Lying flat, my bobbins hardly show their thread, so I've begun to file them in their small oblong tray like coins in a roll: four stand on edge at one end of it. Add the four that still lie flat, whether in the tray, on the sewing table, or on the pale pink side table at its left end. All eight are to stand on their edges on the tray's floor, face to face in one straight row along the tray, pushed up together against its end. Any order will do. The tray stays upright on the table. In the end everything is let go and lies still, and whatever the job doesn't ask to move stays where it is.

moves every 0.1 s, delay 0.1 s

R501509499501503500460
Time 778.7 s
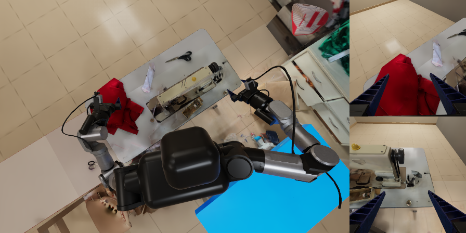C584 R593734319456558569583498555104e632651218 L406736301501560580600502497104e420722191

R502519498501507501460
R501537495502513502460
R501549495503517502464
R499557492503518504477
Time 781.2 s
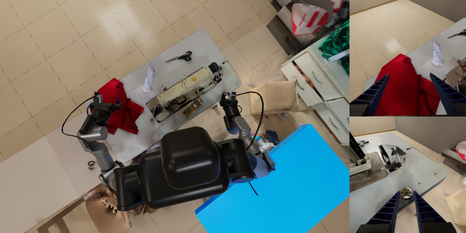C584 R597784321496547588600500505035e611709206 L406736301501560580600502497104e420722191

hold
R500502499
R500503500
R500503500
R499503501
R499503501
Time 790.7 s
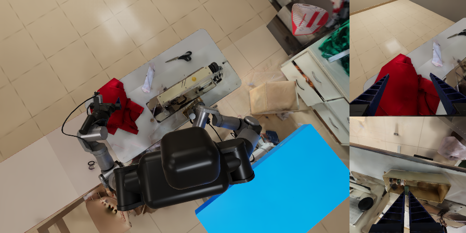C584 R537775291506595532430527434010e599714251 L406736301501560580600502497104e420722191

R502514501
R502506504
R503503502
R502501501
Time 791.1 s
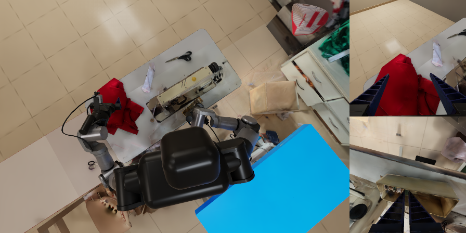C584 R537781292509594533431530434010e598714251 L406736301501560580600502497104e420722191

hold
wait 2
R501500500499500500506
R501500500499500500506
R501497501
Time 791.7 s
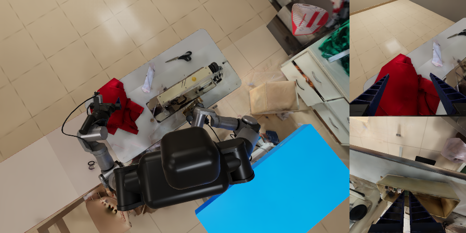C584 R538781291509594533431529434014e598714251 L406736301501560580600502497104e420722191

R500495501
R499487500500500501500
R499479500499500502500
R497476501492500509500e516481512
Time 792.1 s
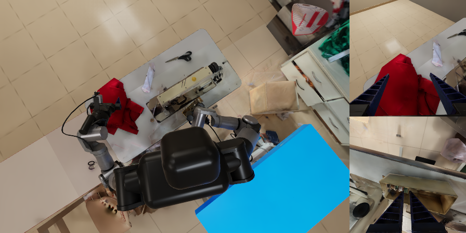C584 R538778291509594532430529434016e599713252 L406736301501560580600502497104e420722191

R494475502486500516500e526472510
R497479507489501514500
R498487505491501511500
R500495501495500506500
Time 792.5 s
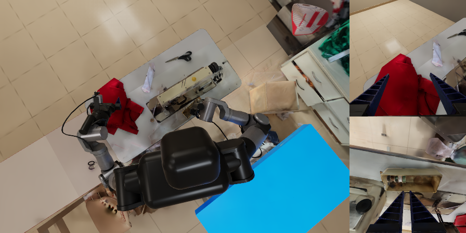C584 R536769291489598514428501431016e607705255 L406736301501560580600502497104e420722191

R501498503
hold
hold
hold
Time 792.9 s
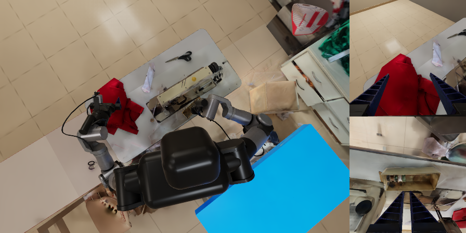C584 R536769292488598513427500431016e608704254 L406736301501560580600502497104e420722191

L508506496495498498460
L516512492489496497460
L532521486480493495460
L543529480473490492464
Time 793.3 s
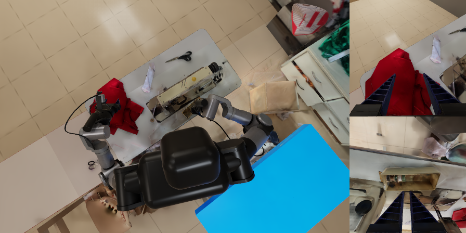C584 R536769292487598513427500431016e608704254 L410741298499570572600498503064e419722195

L551531478471491491476
L550532478470490491491e491489543
L549534478469490491500e468468540
L545535475468490492500
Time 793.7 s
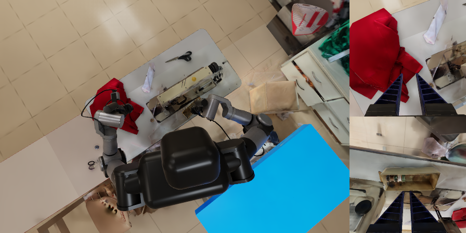C584 R536769291487598513428500431016e608704254 L431754288503593535597489523035e418719212

L544535474468490493500
L546534475468490492500e508485543
L544534476469489492500
L545534476469488492500
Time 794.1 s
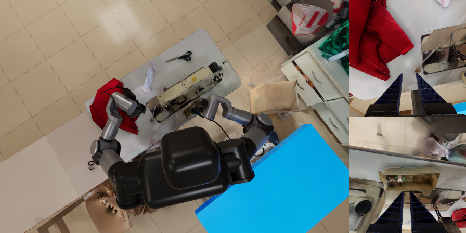C584 R536769291487598513428500431016e608704254 L450769277513599491590492542035e415710228

L534525481476491494500e523499526
L521517488484494496500
L509508495493497499500
L504502498
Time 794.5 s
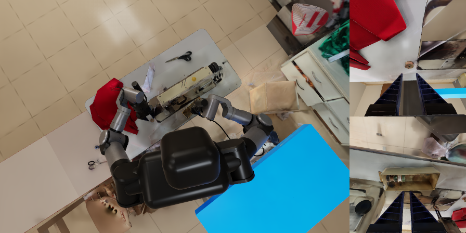C584 R536769291487598513428500431016e608704254 L463778270523590464584500554035e424710238

L500500501
hold
hold
L500504500
L500509498
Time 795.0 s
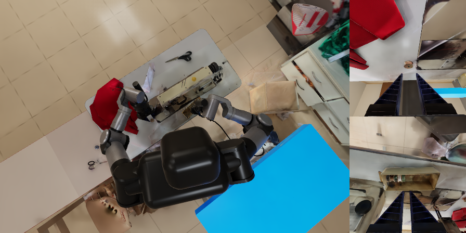C584 R536769291487598513428500431016e608704254 L463778270523590464584500554035e425710238

L501514497
L501516496e495494503
L501511497e492491505
L496507500
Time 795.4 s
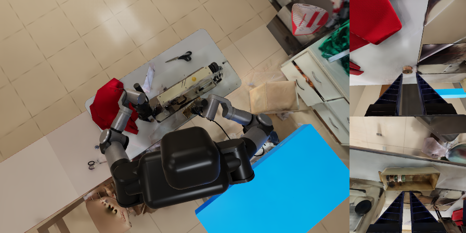C584 R536769291487598513428500431016e608704254 L464783269524590464584500554035e424710238

L499503500
hold
hold
hold
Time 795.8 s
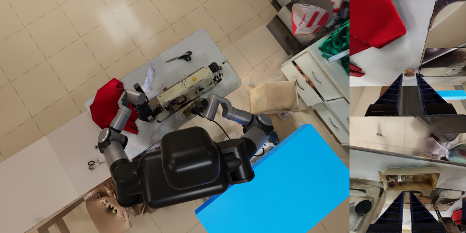C584 R536769291487598513428500431016e608704254 L463784269523590463584500554035e423709239

L501501500
L500503500
L500504500
L500503500e496492505
L501503500e494491506
L497503501
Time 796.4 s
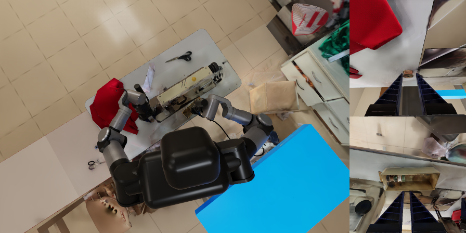C584 R536769291487598513428500431016e608704254 L464786269524590463584500554035e423708239

L498504500
L500500500
hold
L500500500
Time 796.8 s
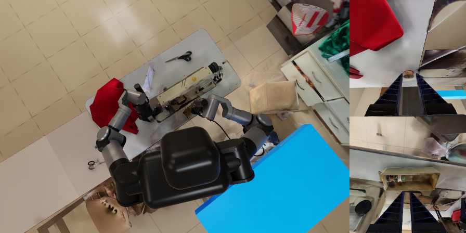C584 R536769291487598513428500431016e608704254 L464786269523590463584500554035e422707240

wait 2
L499501500
L499502500499500499500
L500503500
L500500500
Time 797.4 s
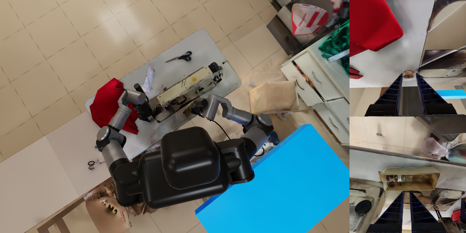C584 R536769291487598513428500431016e608704254 L464786269524590463584500554035e422707240

hold
L500499500
hold
hold
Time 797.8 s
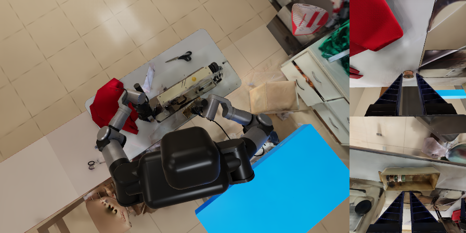C584 R536769291487598513428500431016e608704254 L464786269524590463584500554035e422707240

hold
hold
L499500500500500500486
L499500500500500500486
L500500500500500500492
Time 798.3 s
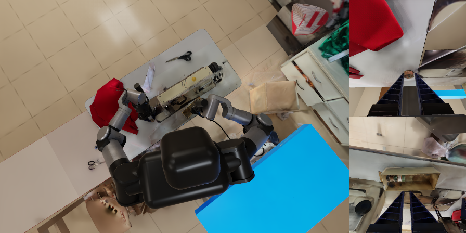C584 R536769291487598513428500431016e608704254 L464786269524590463584500554027e422707240

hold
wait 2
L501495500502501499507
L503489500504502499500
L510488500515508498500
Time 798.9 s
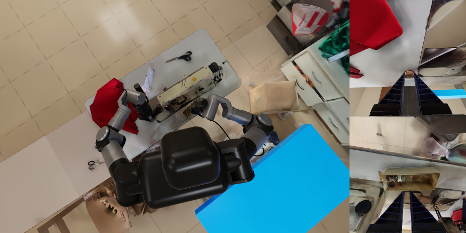C584 R536769291487598513428500431016e608704254 L464784269524590464585499553025e420706239

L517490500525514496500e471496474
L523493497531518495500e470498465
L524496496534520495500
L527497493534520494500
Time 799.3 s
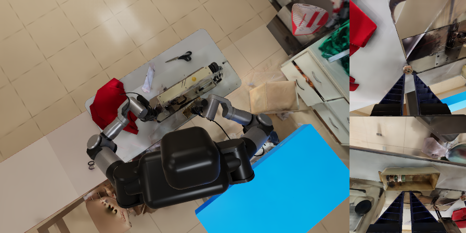C584 R536769291487598513428500431016e608704254 L470781271524597496593478531023e410706228

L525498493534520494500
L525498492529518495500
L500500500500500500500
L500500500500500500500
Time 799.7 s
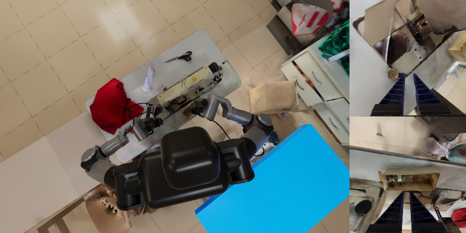C584 R536769291487598513428500431016e608704254 L478781269533591526594466498023e404707212

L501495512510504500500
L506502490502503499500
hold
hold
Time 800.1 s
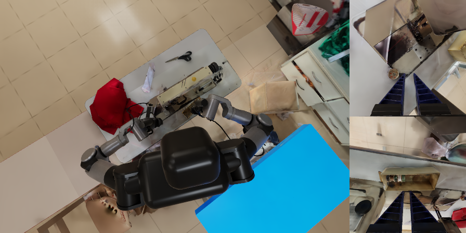C584 R536769291487598513428500431016e608704254 L478780270533590530594467495023e404707212

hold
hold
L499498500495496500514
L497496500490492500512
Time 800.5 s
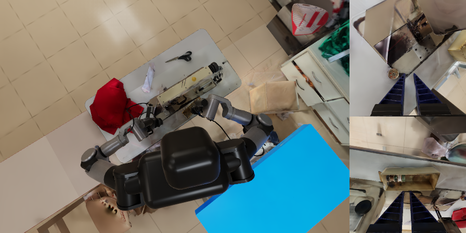C584 R536769291487598513428500431016e608704254 L478781270533590529594467497026e404707213

L492493504482485501506
L488492504474480502500
L486493508471476503500
L484497507468474503500
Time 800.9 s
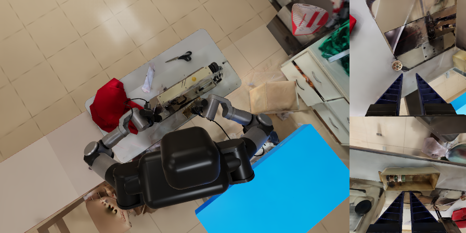C584 R536769291487598513428500431016e608704254 L475778269527596506592473529034e408707223

L485504506469476503500
L486509506472477503500
L491514504482485502500
L494517503492492501500
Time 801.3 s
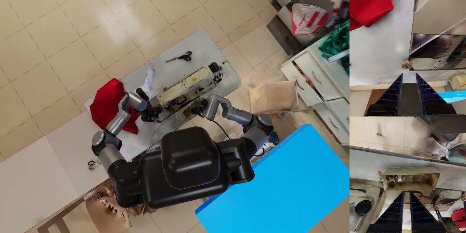C584 R536769291487598513428500431016e608704254 L470780270527593474577496564034e417707235

L498513501497497500500
L499508500
L500503500e499496503
Le498495503
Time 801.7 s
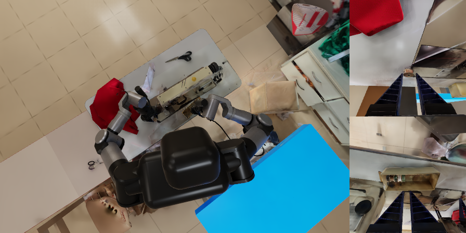C584 R536769291487598513428500431016e608704254 L469785270528591471574499567034e420708237

L498500502
hold
hold
hold
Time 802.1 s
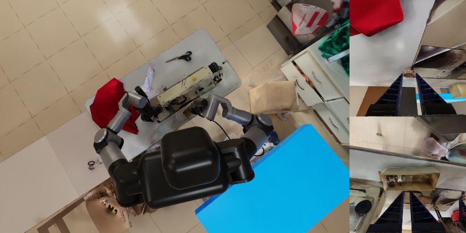C584 R536769291487598513428500431016e608704254 L469785270527592471574500567034e419707237

hold
L499500500500500500487
L500500500500500500487
L500500500500500500493
hold
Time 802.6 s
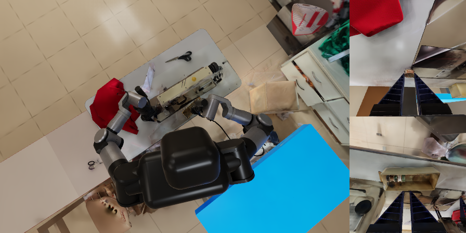C584 R536769291487598513428500431016e608704254 L469785270527592471574499568025e419707237

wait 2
L501494500502501500507
L502489500503502500500
L508489500514509499500
L513491500524516499500
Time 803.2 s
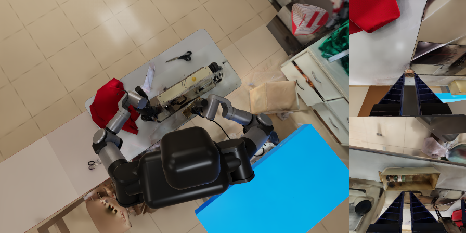C584 R536769291487598513428500431016e608704254 L470782271527593475576495565025e417706235

L519494495530520498500
L521497494533522498500
L522498492534522498500
L522497492534522497500
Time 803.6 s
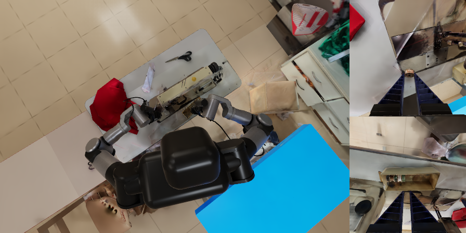C584 R536769291487598513428500431016e608704254 L476781272526596513590471533025e408707223

L522498491530521498500
L521499492527520499500
L521499495524518499500
L518500496521515500500
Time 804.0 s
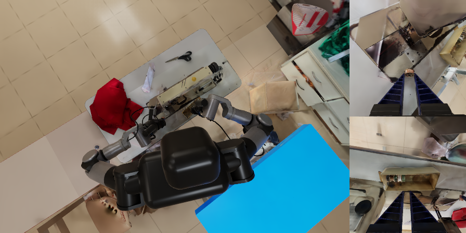C584 R536769291487598513428500431016e608704254 L485779271538580547592465484025e404709206

L520500499520515501500
L521501500520516502500
L526501503524520502500
L529501505527522503500e513513485
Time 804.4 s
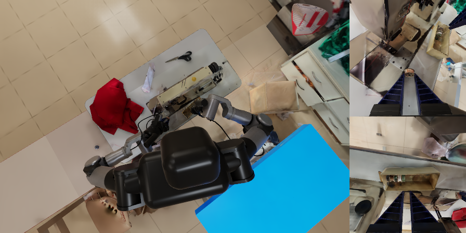C584 R536769291487598513428500431016e608704254 L493778273549564559586475455025e406711199

L527505505524520503500e516515489
L525507505522519502500
L513512504513511501500
L503516502505503501500
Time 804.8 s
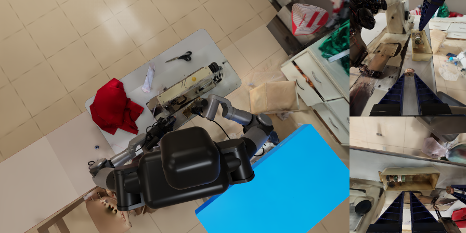C584 R536769291487598513428500431016e608704254 L505780274566544561568499427025e412716196

L499511501
L499506500
L500503501
hold
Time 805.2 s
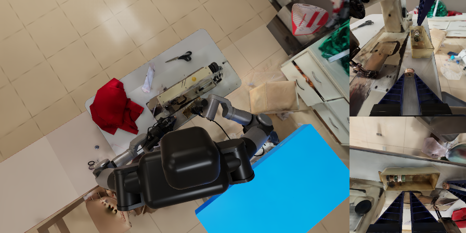C584 R536769291487598513428500431016e608704254 L505783275566544561568501426025e414718195

hold
hold
hold
L500499500500500500514
L500499500500500500509
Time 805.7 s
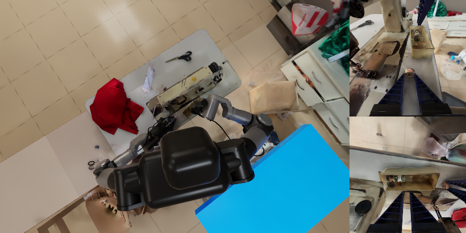C584 R536769291487598513428500431016e608704254 L505783275566544561568501427028e414718195

L500497500
L499495500
L500494500
L500494500
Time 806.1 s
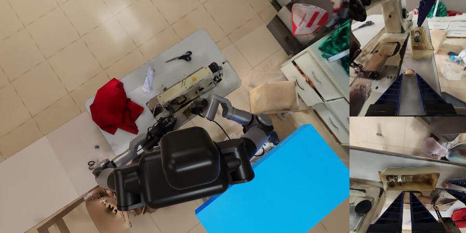C584 R536769291487598513428500431016e608704254 L505782275566543561568501427035e414718195

L500494500
L499494500
L497493498499501501500
L494491497
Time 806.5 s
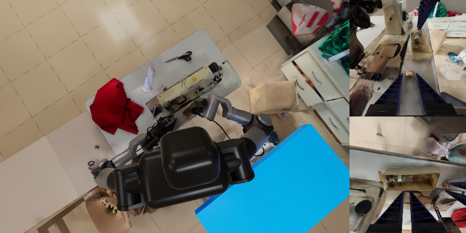C584 R536769291487598513428500431016e608704254 L504780275566544561568501426035e412716196

L490486496500503503500
L487484494500504504500
L468486488500507511500
L451490480499511516500
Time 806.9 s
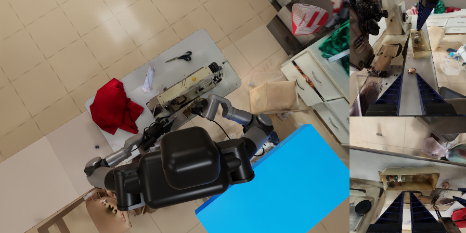C584 R536769291487598513428500431016e608704254 L498775272566548558564505423035e404708199

L443494479499513519500
L444496479499513519500
L443498477499513519500
L442499477499513519500
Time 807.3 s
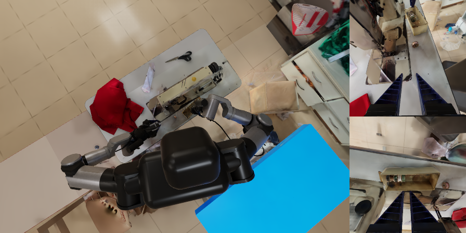C584 R536769291487598513428500431016e608704254 L475773264559566546546519413035e390683205

L442500478499513519500
L441501479499512519500
L441502478499512519500
L441503478499512519500
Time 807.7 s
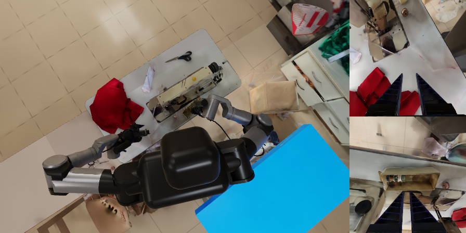C584 R536769291487598513428500431016e608704254 L450774254546582535521528406035e387663206

L441504478498512518500
L440505479498511519500e501482481
L437506478499512520500
L436507476499512520500
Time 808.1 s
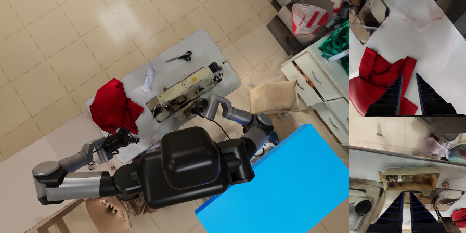C584 R536769291487598513428500431016e608704254 L426776246527592527495529404035e387653202

L439508477498511519500
L439509477498511519500
L440510477499511519500
L439511475499511519500
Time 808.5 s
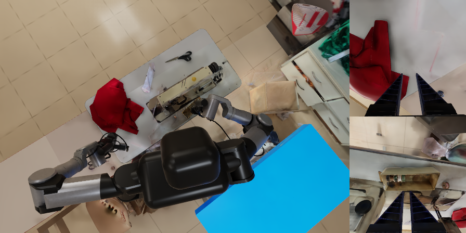C584 R536769291487598513428500431016e608704254 L400779237505597523470524408035e388650197

L440512475498511518500
L440513476498511519500
L442514477498511519500e498517493
L443516476498511518500e498522491
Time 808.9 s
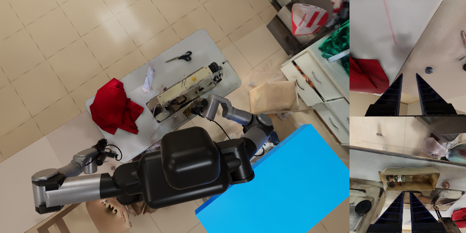C584 R536769291487598513428500431016e608704254 L376784229482596523449511415035e387653196

L453514480499508514500
L467510483499504510500
L485504495500502505500
L495501497
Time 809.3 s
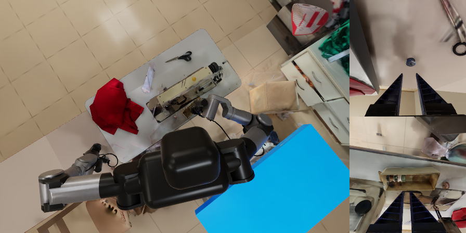C584 R536769291487598513428500431016e608704254 L360789223468592525439501421035e387660194

hold
hold
hold
R492499496500501500519
R484499491500501500519
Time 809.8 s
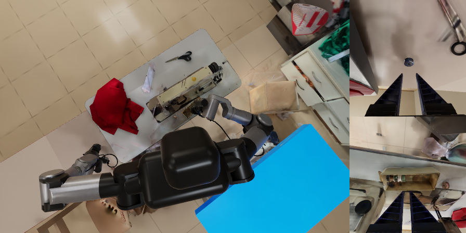C584 R536769291488598513427500431020e607704254 L359789222468591525439500421035e387660194

R468501481499500500510
R457503475
R450506471500500500500
R452510472
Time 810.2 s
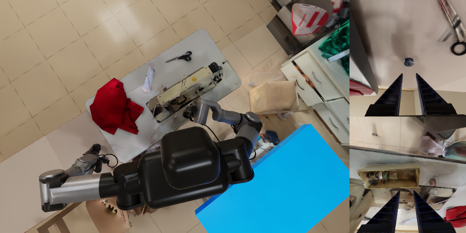C584 R522770284488598513426500433034e596712257 L359789222468591525439500421035e387660194

R458517474499500500500e461515504
R463520478e465513500
R479521487
R491521492500500499500
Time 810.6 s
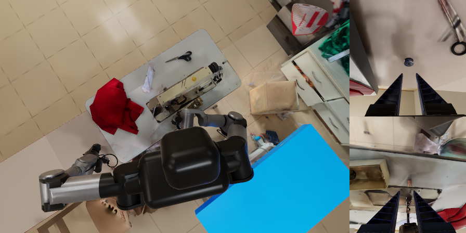C584 R505776275487598513426499433034e581719257 L359789222468591525439500421035e387660194

R500517498
R500510497
R501505500
R501502500
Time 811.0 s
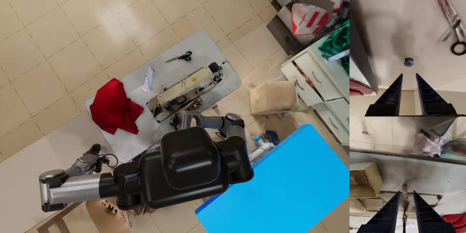C584 R504781274488598513425500434034e579720256 L359789222468591525439500421035e387660194

hold
hold
R501501501500500500492
R502501503500500500492
R502501502500501500495
